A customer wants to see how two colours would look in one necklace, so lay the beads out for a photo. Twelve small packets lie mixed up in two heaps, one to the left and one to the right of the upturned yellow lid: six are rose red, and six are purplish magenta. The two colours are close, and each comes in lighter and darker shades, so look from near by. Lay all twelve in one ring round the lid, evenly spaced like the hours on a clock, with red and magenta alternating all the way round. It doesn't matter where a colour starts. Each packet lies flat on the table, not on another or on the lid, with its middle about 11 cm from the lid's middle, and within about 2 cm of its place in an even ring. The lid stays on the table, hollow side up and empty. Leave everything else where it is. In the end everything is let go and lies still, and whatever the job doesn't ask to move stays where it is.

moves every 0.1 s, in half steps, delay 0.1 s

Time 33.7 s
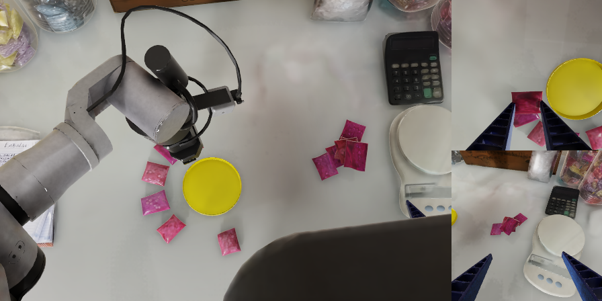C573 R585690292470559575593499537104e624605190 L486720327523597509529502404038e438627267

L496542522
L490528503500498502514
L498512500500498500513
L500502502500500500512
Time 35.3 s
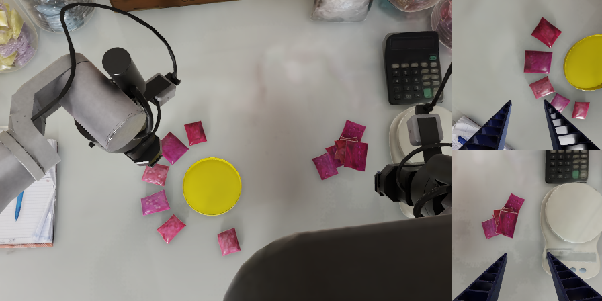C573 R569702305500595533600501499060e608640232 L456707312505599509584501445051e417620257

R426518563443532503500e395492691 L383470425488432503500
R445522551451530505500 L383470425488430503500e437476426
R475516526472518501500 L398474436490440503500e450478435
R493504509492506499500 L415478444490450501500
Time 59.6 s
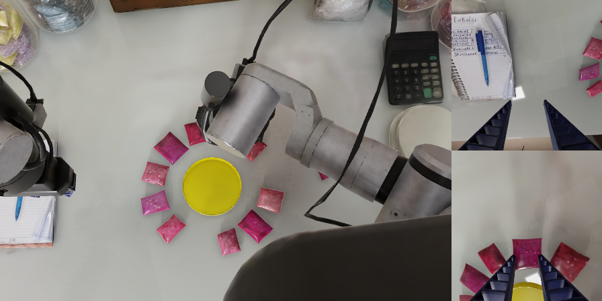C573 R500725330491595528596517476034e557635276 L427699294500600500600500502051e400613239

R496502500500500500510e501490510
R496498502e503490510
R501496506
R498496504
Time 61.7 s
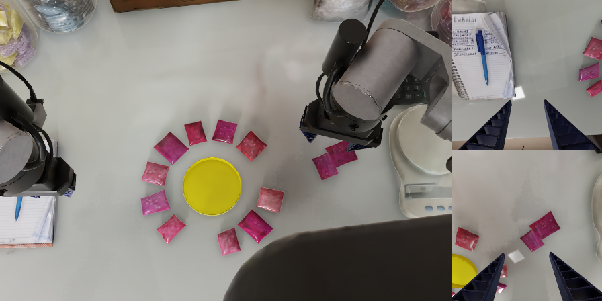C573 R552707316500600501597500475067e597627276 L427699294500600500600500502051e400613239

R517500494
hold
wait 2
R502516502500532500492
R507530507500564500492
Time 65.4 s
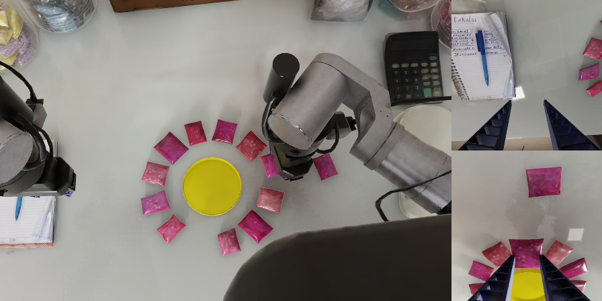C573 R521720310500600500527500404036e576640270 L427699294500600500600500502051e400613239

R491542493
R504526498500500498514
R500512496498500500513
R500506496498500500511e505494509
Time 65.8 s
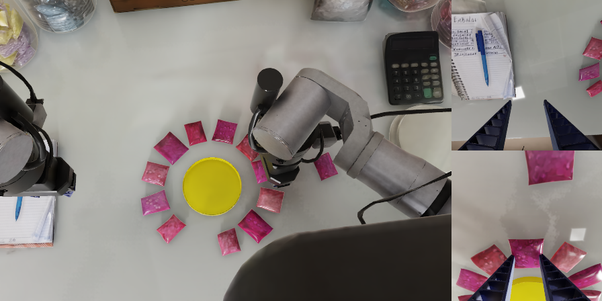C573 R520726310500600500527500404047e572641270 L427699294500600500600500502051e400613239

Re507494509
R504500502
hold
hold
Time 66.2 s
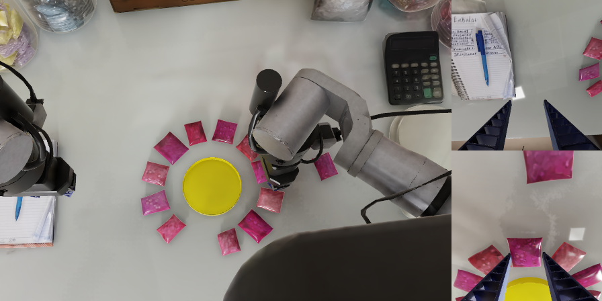C573 R520726310500600499527500404048e574640271 L427699294500600500600500502051e400613239

R512458501500498500514
R522414502500494500514
R573422509502490502508
R619450511502488502500
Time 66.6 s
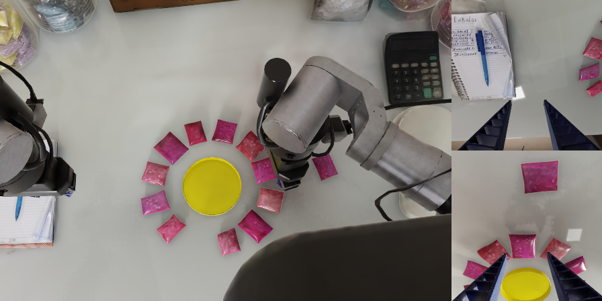C573 R526714310499600500531500405061e582638271 L427699294500600500600500502051e400613239

R636476505500492498500
R606480504500492500500
R558490502
R518498500
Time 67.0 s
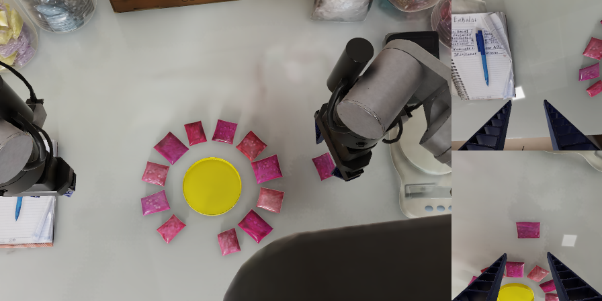C573 R549710312501600500535499406061e597635269 L427699294500600500600500502051e400613239

R494500495
R498500498
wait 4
R496530498505500484500
R494558495513502469500
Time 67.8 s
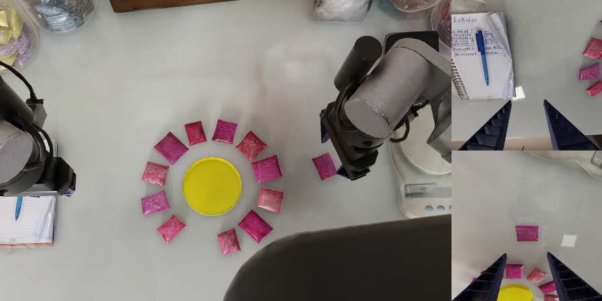C573 R550712312505600502535500406061e596635268 L427699294500600500600500502051e400613239

R491566489509500473500
R500562496506500480500
R506546503503500490500
R504532500
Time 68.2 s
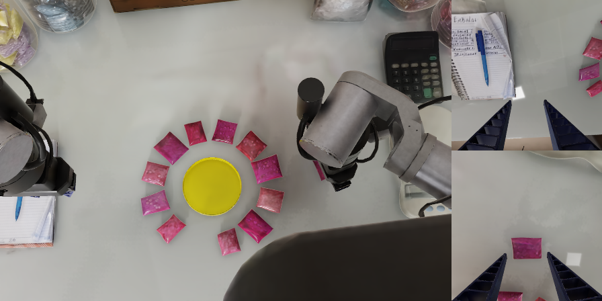C573 R548724311519598507535500406061e589639269 L427699294500600500600500502051e400613239

R506518503500500498460
R502510500500500498460
R498502500500500500460
R498502500500500500460
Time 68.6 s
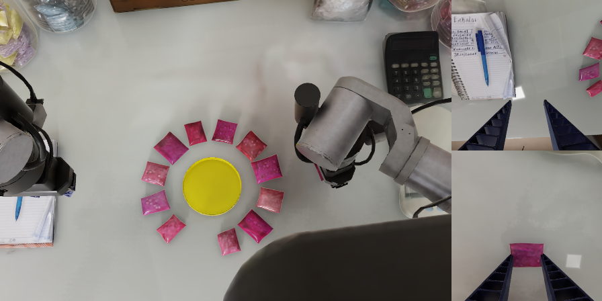C573 R549726311519598507535500406041e587639268 L427699294500600500600500502051e400613239

R500498500500500500460
R500494500500500500460
R492462497500496500490
R489434493500492500490
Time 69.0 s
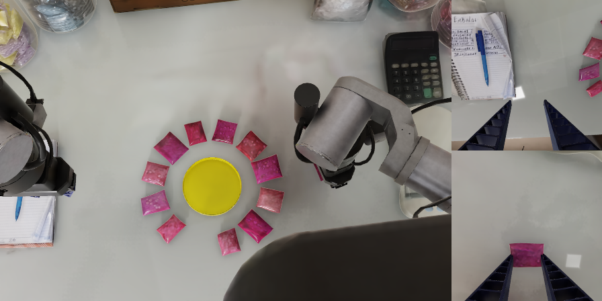C573 R549724310520598506536499407041e588639269 L427699294500600500600500502051e400613239

R469430491502482500490
R456440482502476500490
R467466485502482500490e500484518
R486488495502494500490e503488512
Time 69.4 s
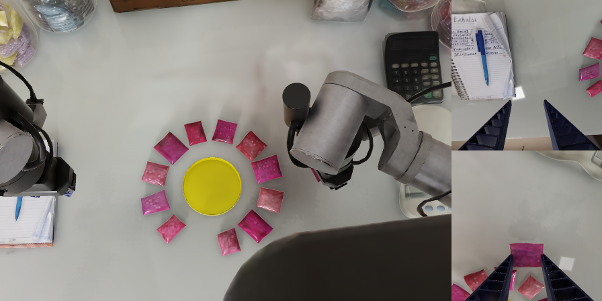C573 R542713307518598509547500412041e589637271 L427699294500600500600500502051e400613239

R504498504
hold
hold
R473500485500466500490
R447504471500432500490
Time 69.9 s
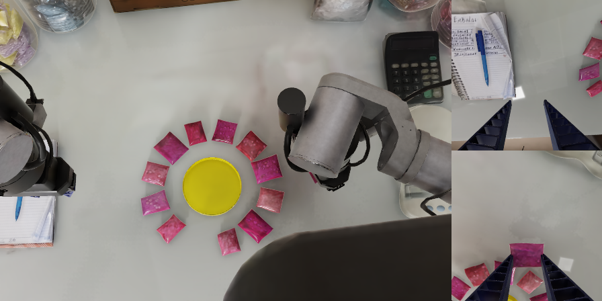C573 R541713307518598511555500416040e588636272 L427699294500600500600500502051e400613239

R428504459500416502490
R426504459500416500490
R424504459500416500490
R424504459500414500490
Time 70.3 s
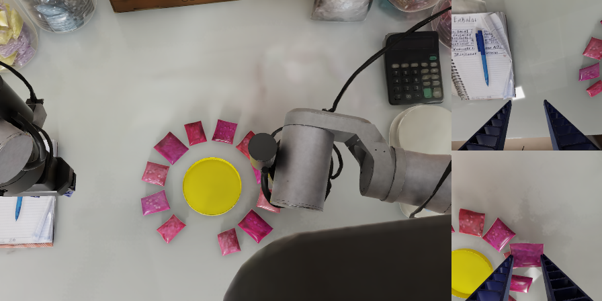C573 R526714298508598519593499463040e584635275 L427699294500600500600500502051e400613239

R426504457500414500490
R426504457500414500490
R426506457500416502490
R428506457500416500490
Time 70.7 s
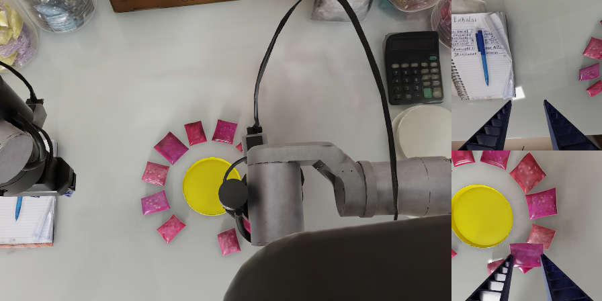C573 R511715290495598520597500526040e576633278 L427699294500600500600500502051e400613239

R430506457500416500490
R430504459500416500490
R432506459502418500490
R428506459502416500490e443494503
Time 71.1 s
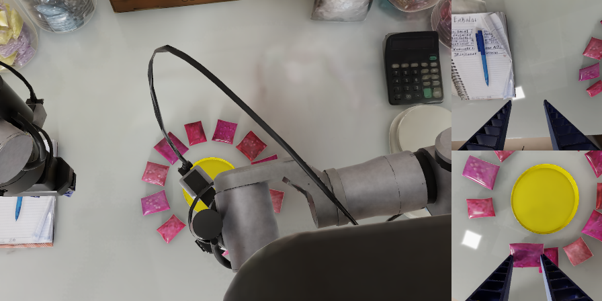C573 R496716280484598513563500577040e566631281 L427699294500600500600500502051e400613239

R441524466500426500490e448500493
R450540473500438500490
R479546488500468498490
R494542497500492498490
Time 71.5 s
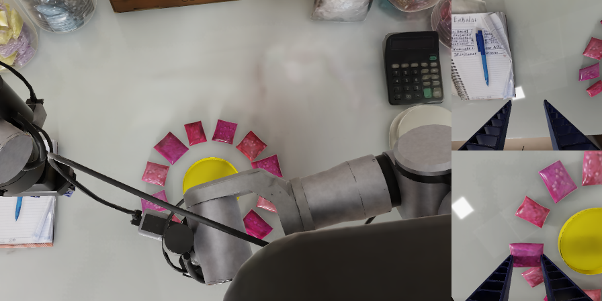C573 R485722274480598505525500597040e558631280 L427699294500600500600500502051e400613239

R504528502500500498514
R500512498500500500513
R498504498500500500512
R500502496
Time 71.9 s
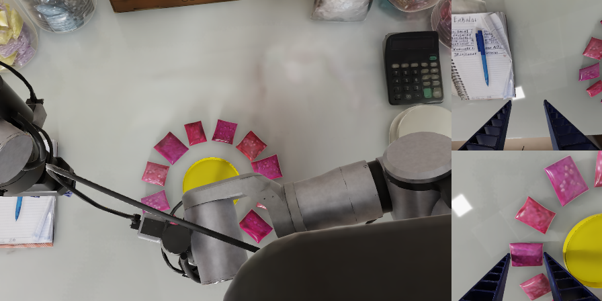C573 R486726275480598506525499597052e557631279 L427699294500600500600500502051e400613239

hold
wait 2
R506464499
R510426501498502498500
R548420521499506494500
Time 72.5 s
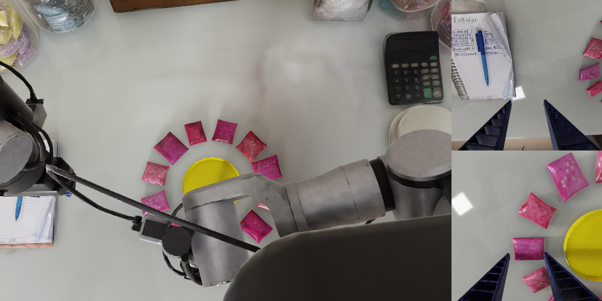C573 R488719274482598505526500597052e560629281 L427699294500600500600500502051e400613239

R591436531499508492500
R621454538499510490500
R619460533497510492500
R621464536497510490500e602474502
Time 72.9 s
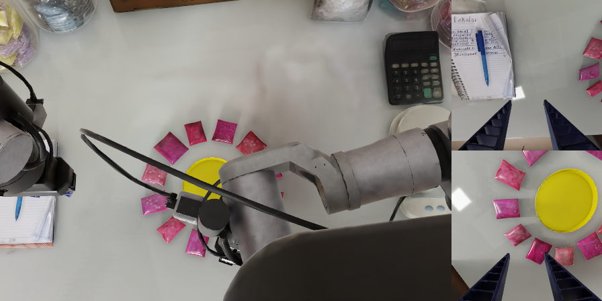C573 R510709281489599504532500595052e576622286 L427699294500600500600500502051e400613239

R623466536497508490500e601474492
R622466532495510491500
R623466534497510490500
R604470530497508492500
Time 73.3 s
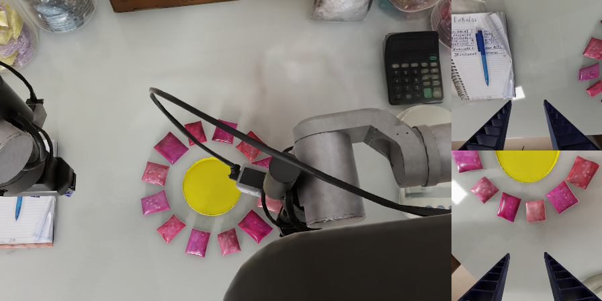C573 R536703288498600502538500592052e594615285 L427699294500600500600500502051e400613239

R586476524497506494500
R545486514
R512496505
hold
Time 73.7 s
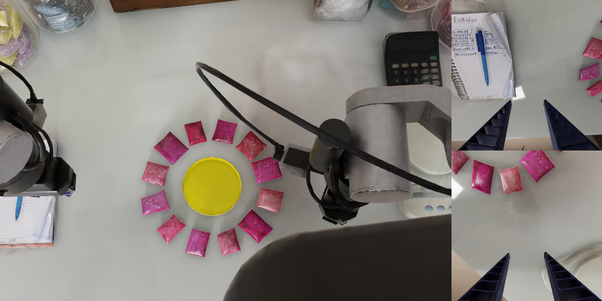C573 R547700291501600500541500591052e604609283 L427699294500600500600500502051e400613239

hold
hold
hold
hold
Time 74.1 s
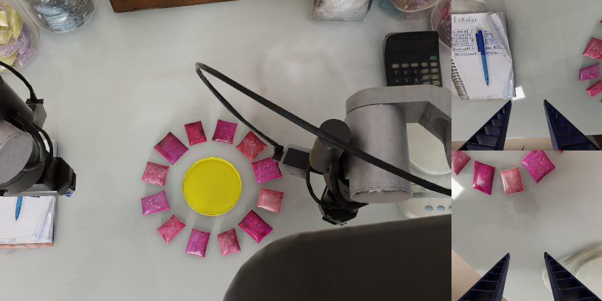C573 R547700291501600500541500591052e604609283 L427699294500600500600500502051e400613239

hold
hold
hold
hold
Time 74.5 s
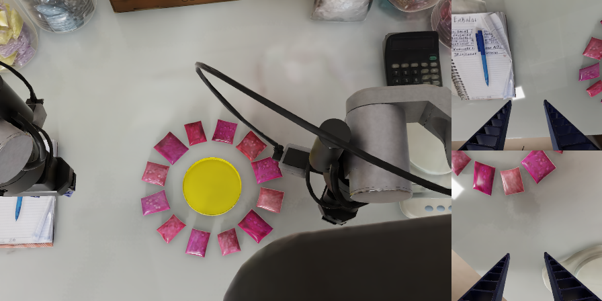C573 R547700291500600500541500591052e604609283 L427699294500600500600500502051e400613239

hold
hold
hold
hold
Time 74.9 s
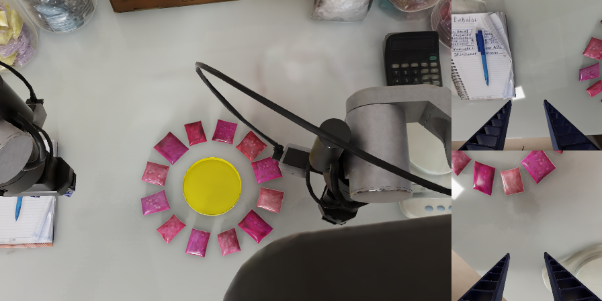C573 R547700291500600500541500591052e604609283 L427699294500600500600500502051e400613239

done
